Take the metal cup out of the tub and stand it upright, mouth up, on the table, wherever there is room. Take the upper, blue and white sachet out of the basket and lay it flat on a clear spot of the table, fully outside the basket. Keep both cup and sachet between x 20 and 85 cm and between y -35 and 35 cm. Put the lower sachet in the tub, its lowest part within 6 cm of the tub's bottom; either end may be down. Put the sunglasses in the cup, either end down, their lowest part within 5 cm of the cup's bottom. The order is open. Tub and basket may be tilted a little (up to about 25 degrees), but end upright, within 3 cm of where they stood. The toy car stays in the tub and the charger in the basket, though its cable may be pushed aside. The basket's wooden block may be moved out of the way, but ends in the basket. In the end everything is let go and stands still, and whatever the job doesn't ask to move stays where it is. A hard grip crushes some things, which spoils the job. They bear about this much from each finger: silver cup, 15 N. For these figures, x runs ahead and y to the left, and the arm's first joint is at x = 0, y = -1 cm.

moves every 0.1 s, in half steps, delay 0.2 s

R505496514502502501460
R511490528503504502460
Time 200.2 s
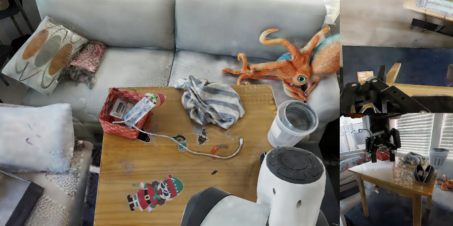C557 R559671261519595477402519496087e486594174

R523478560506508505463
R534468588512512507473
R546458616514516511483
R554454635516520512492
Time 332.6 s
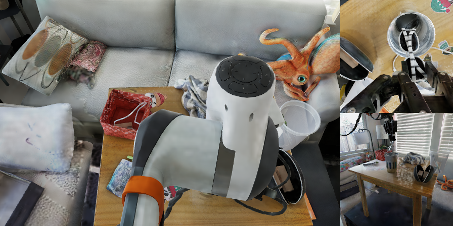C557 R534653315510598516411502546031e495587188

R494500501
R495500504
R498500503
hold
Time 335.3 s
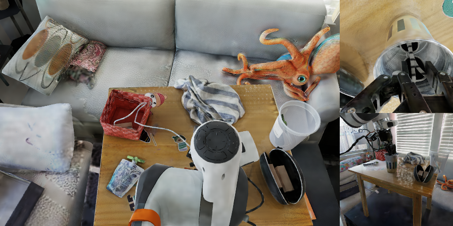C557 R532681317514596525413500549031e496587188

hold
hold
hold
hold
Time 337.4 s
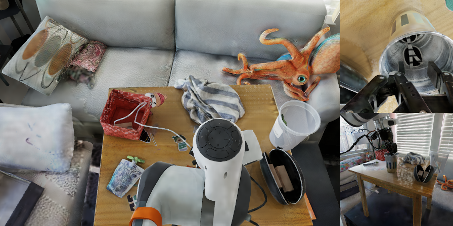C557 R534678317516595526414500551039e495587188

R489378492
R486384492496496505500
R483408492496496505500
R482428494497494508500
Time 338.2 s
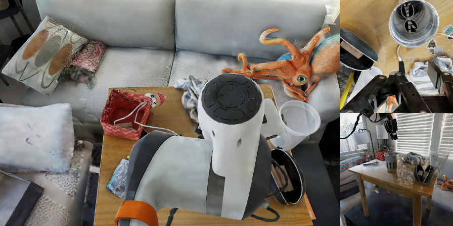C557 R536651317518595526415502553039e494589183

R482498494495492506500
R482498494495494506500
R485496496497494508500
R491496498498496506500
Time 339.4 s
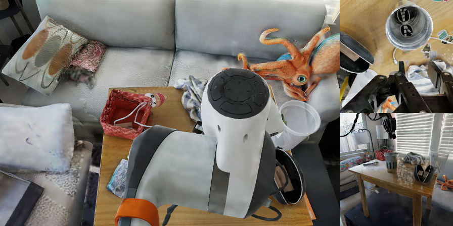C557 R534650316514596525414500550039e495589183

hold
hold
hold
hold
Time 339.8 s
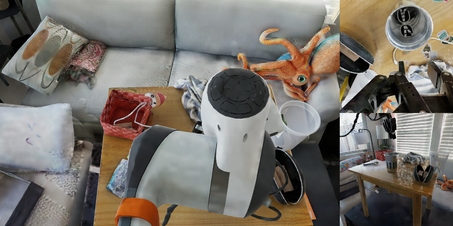C557 R534651316514596525413500550039e495589183

hold
hold
hold
hold
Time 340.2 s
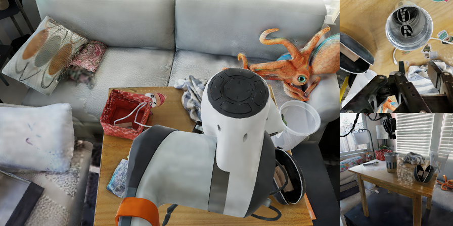C557 R534651316514596525413500550039e495589183

hold
hold
hold
hold
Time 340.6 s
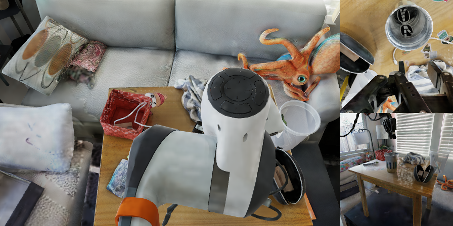C557 R534651316514596525413500550039e495589183

done
